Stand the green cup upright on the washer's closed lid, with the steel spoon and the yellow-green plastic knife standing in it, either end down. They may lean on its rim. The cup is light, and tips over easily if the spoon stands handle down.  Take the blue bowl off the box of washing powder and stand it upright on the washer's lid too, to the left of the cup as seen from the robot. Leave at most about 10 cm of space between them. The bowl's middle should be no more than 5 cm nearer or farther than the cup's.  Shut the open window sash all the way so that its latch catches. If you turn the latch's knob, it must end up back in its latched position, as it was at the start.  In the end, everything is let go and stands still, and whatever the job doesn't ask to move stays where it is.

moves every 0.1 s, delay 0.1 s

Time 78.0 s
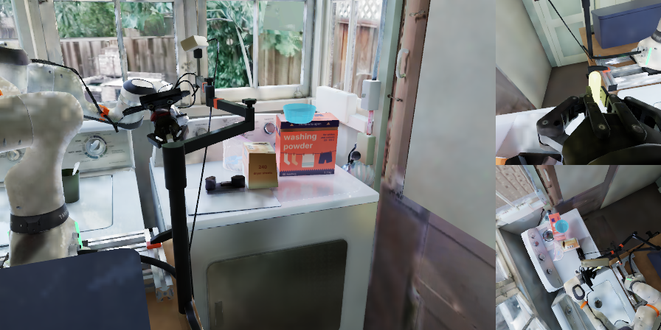C520 R442591538532538413406520474021e334537521

R467484501496496499490
R464484501495495500490
R463483501495495500490
R459481502494494500490
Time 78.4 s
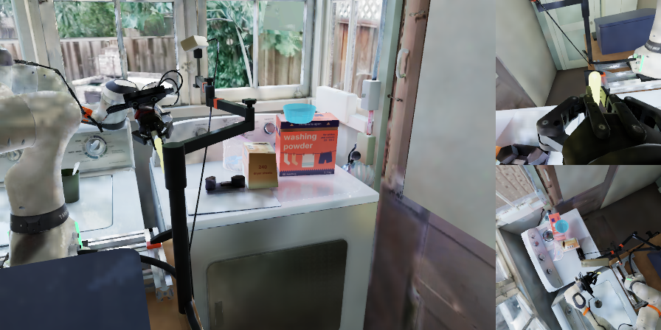C520 R431587540539533414408520466021e327537515

R467484501496496500490
R464484502496495500490
R463483503495495501490
R458481504494494501490
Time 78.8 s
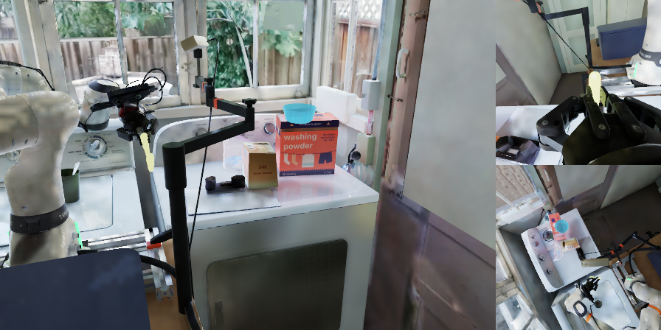C520 R420584541545527415411519459021e321537509

R466484504496496501490
R464485505496495501490
R462484506495495501490
R457482506494494501490
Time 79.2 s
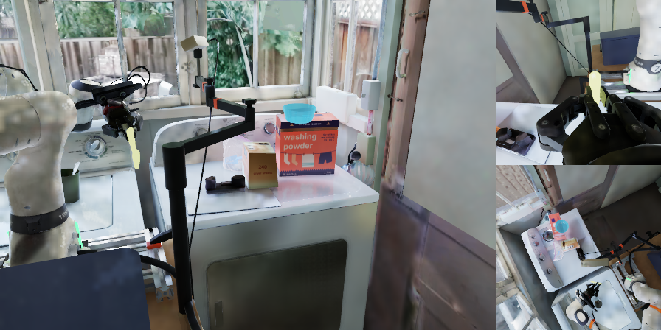C520 R410581543551523417414517452021e316537503

R465485505496495502490
R462486505496495502490
R460485505495494502490
R456484506494494501490
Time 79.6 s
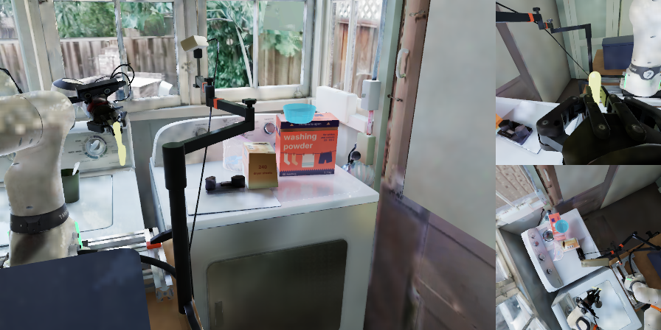C520 R399577545557519420418515445021e312537497

R464487505495495501490
R462487505495495501490
R461487505494495501490
R456485505493494501490
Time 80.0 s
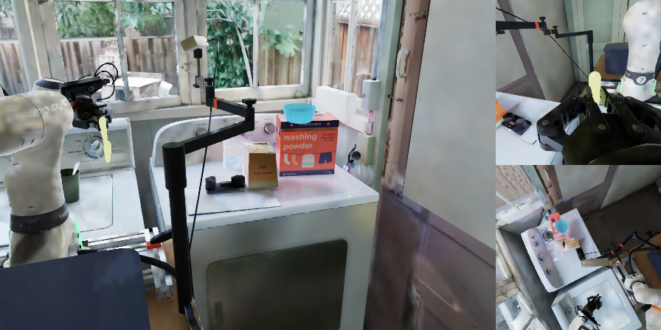C520 R388574547563515424423512438021e310536493

R464488504495495501490
R461490502494494501490
R459491501493493500490
R456492500492493500490
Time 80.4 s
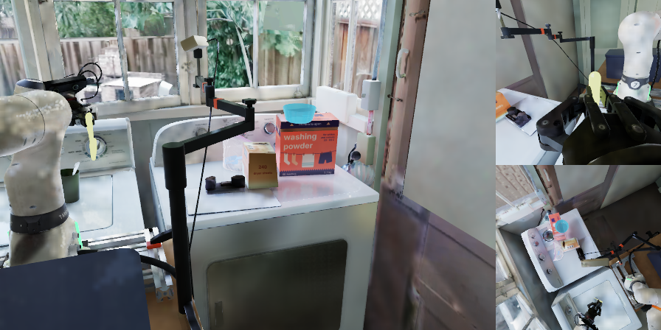C520 R377571548569510428428509431021e308536489

R463493499493494500490
R467497497493495500490
R473499495493496499490
R477501494494497499490
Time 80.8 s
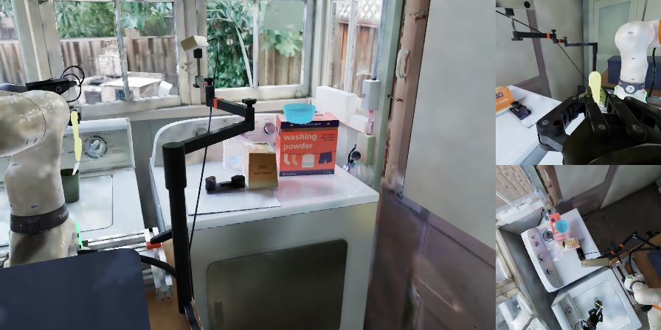C520 R366571548575505434434505425021e306537485

R480501494494498499490
R483500494495498499490
R485499495496499499490
R487498495496499499490
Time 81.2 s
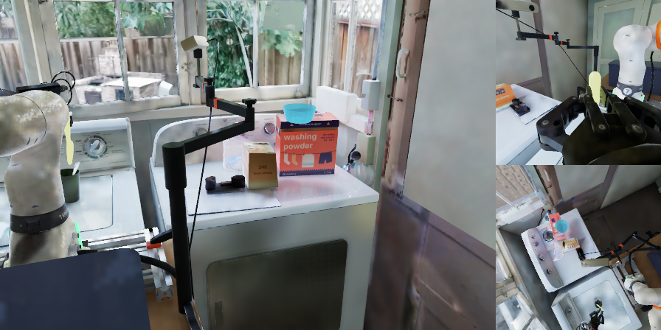C520 R361572547578501437437502422021e305538482

R488498496496499499490
R488499496496499499490
R488499495496499498490
R491498496497500498490
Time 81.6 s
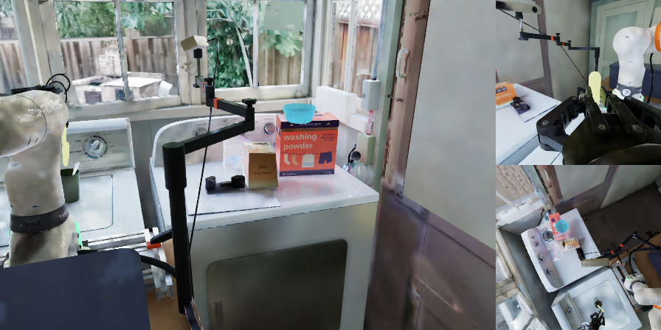C520 R358573547580499439439501420021e304538481

R493497497
R496496497
R497496498
R497496498
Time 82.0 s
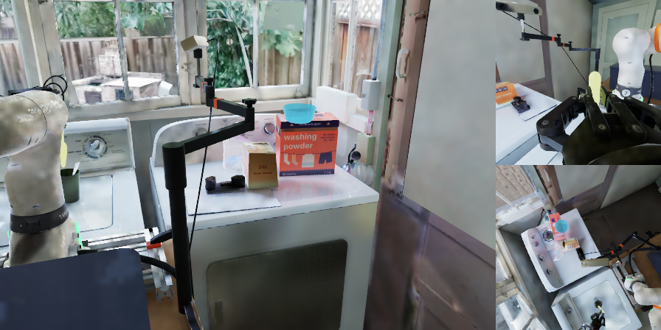C520 R357573546580498440440500420021e304538480

R497497498
R498498499
hold
hold
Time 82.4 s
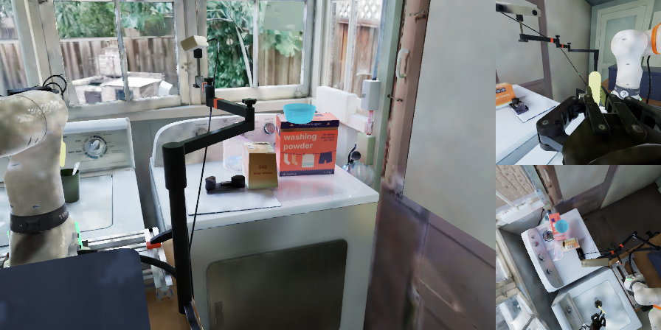C520 R356572546580497440440500420021e304538480

hold
hold
hold
Re504486505
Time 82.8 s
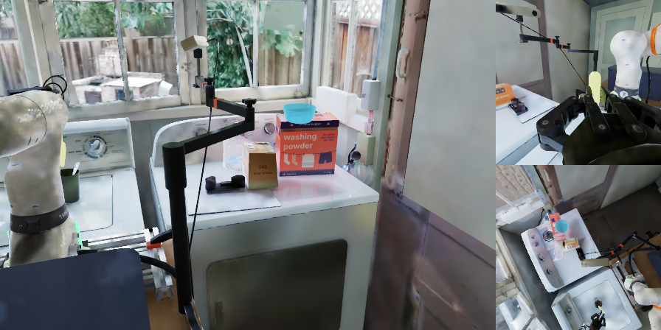C520 R356572546579496439439500421021e304538481

Re508472510
Re513459515
R499500498502501503490e518448519
R498498497503501504490e523443522
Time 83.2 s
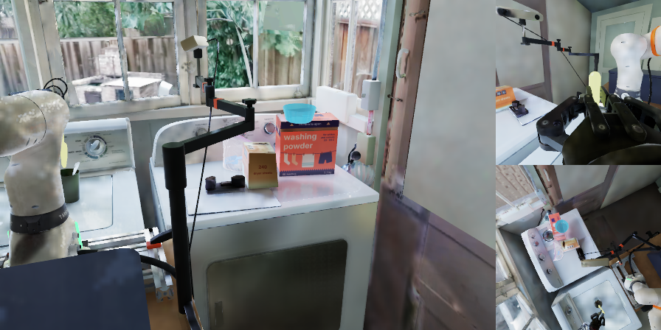C520 R356573546580492440440500420021e306535483

R498496497503501504490e527443523
R499497498502501503490e529448524
R500500498e530457525
R502503498e528468524
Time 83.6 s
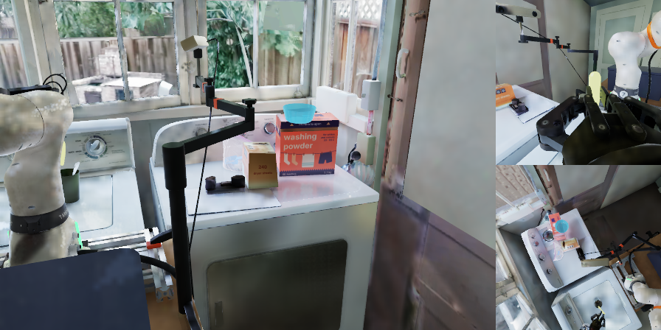C520 R355571546579498439439500421021e313520490

R503506498
R503507498498499497490
R503506498498499497490
R502505498498499496490
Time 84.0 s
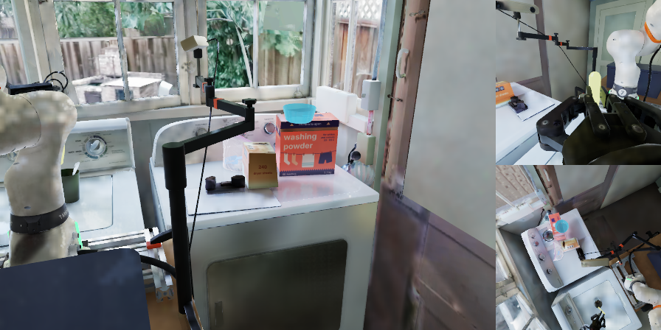C520 R356571546579500438438499421021e320512495

R501503500498499497490
R501501501
hold
hold
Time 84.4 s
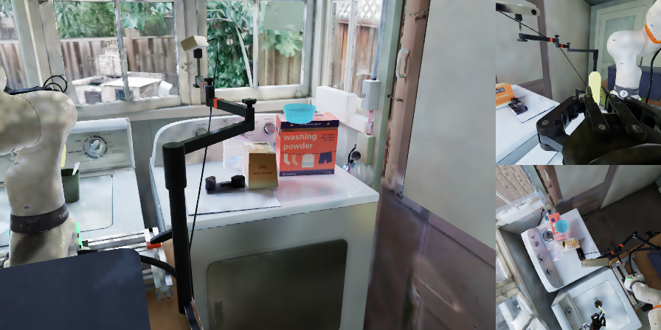C520 R356573545579497439439500421021e319513495

R499498501
R499498501
R499498501
R499498501
hold
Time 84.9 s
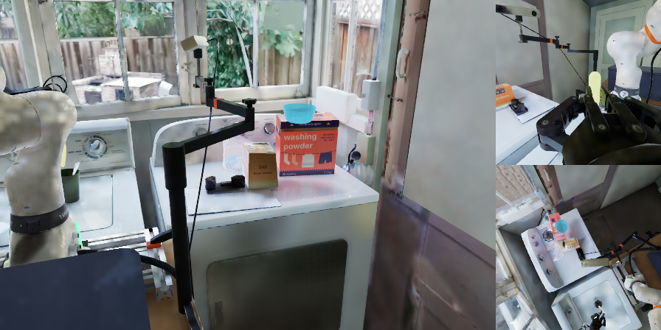C520 R356573546579496439439500421021e319514495

hold
hold
hold
hold
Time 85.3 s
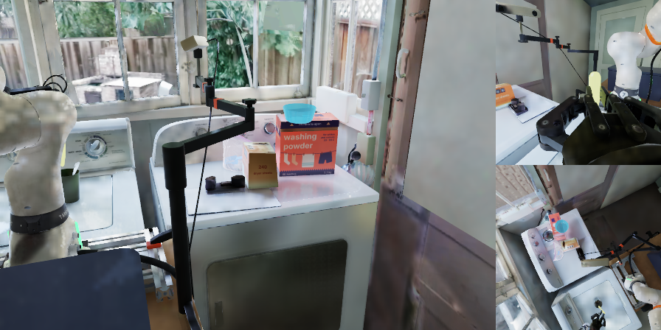C520 R356572546579496439439500421021e319514495

R500515501500495500490
R501528502500491500490
R502543503500485500490
R503548502500483499490
R504546501501484499490
R505539500502486499490
